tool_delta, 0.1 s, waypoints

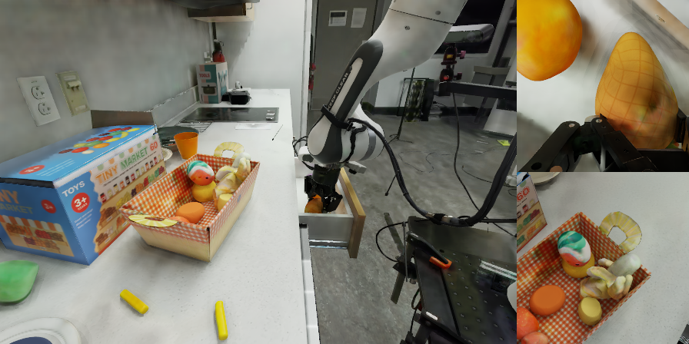R 175 478 652, -11 99 0, 52 6 -85, 56. Camera 546, -1 46 89, 100 2 0

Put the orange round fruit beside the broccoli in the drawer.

R499492503503500499529
